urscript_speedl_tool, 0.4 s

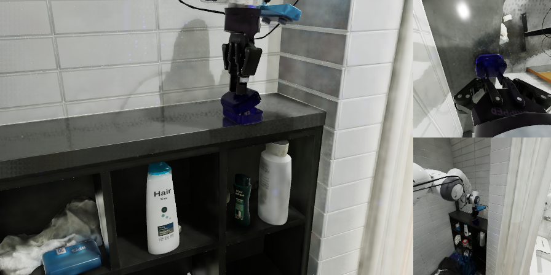R 67 181 781, -5 100 -6, 37 -4 -93, 32. Camera 545, 0 36 93, 100 1 0

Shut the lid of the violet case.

speedl(in_tool([0.017, 0.000, 0.018, 0.00, 0.00, 0.01]), a=5)
rq_move(162)
